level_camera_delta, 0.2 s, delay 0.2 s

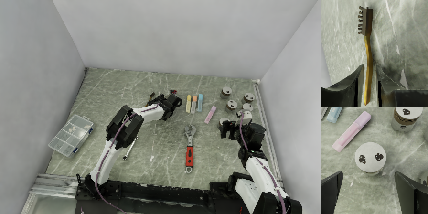R 348 817 398, -12 43 90, 99 1 13, 81. L -56 879 576, -36 53 77, 55 79 -28, 18. Camera 901, 0 85 53, 100 0 0

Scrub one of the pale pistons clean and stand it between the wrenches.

R500500500500500500499 L507468511512513442508
